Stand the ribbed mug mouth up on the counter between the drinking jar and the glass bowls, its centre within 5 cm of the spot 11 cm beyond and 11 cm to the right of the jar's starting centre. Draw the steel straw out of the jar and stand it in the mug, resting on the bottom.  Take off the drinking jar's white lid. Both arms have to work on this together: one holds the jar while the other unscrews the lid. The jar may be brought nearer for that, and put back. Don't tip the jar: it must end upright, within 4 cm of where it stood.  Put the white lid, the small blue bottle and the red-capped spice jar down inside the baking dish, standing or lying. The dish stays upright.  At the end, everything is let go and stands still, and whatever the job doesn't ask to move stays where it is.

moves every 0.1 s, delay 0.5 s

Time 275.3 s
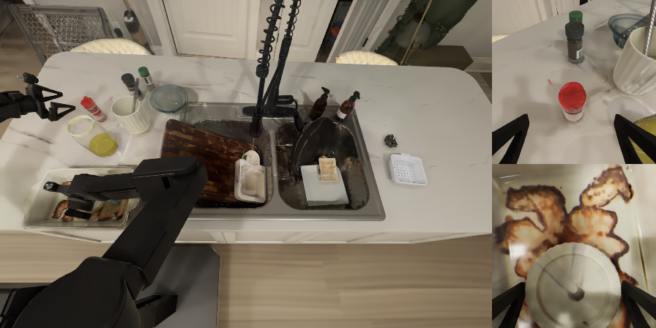C564 R364688307457590505511500599099e461630314 L337660395555555563574502433089e286627293

R496460501502498503500 L502515509
R497470500 L497511507
R497474499 L497512504
R498476499e501494502 L498513504
R497476499e501494502 L500511504
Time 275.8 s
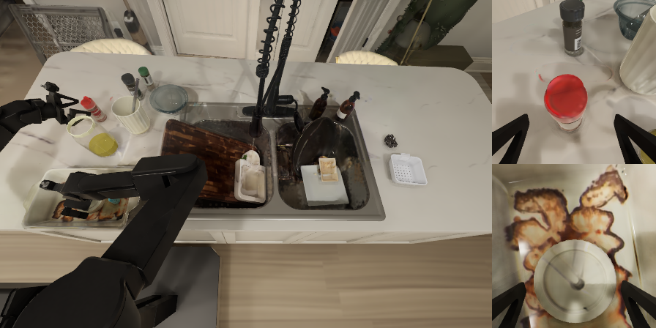C564 R364681307458591504512501599099e461628315 L343671399556556561574500433089e293629297

R497478499 L499510503
R498481498 L497509502
R497480499 L497510502
R497480500 L498509503
R497480499 L499509502
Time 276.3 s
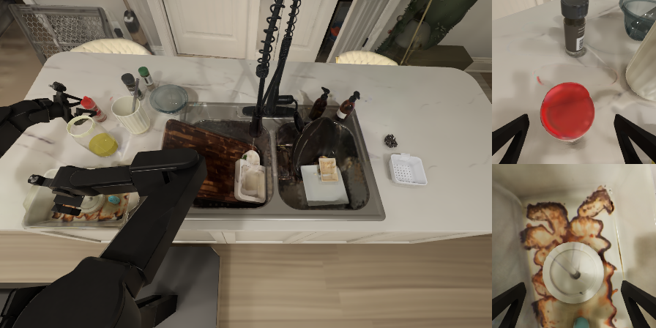C564 R364673307458590505512500599099e462624316 L344673402555556562575500433089e297629301

R497483498 L497508501
R497485498 L495507500
R497488498 L494506500
R497488498 L495505499
R497488499 L496505499
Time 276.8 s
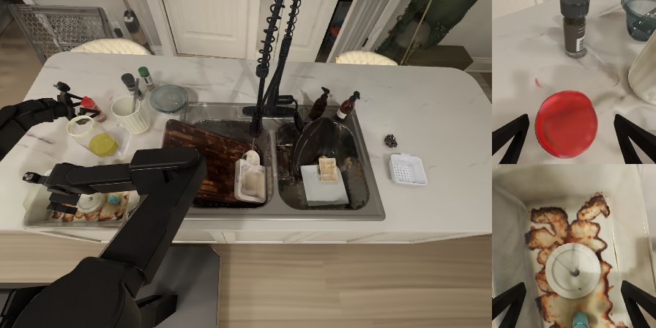C564 R364669307458591505512500599099e462623317 L346675404555556562575500433089e299628303

R497488499 L496506499
R497491499 L496505499
R498495498 L498502499
R499497498
R499498499
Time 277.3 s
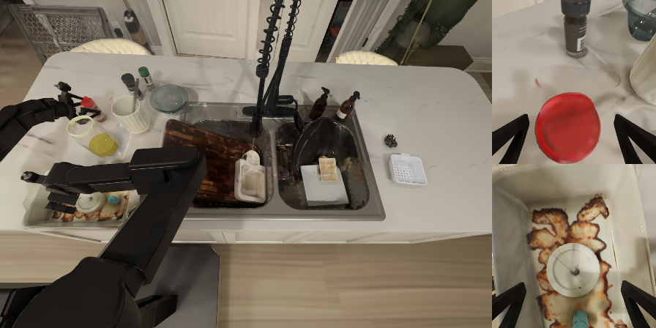C564 R364668307457590505511500599099e462623317 L345675404555556562575500434089e300628303

R499498500
hold
hold
hold
hold
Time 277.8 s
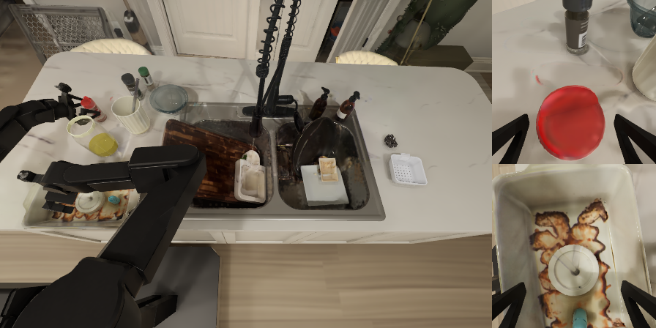C564 R364666307456590505511500599099e462622317 L345677404554557561575500434089e300628303

L500499500500500500460
L500499500500500500460
L500499500500500500460
L499499500500500500478
L500499500500500500486
L500499500500500500486
L500499500500500500486
R503495500 L497485496
R507491500 L495471493
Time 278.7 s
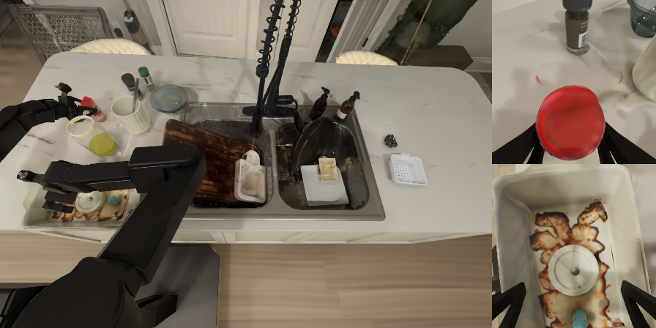C564 R364666307456590505511500599099e462621317 L345677404554557561575500434047e300628303

R506492501 L494471495503501498490
R509493502 L492471491503501498490
R513494503 L491471484
R515492505 L490463480
R512495505e511487502 L492472488
R513495504e511486502 L495479482503503499490
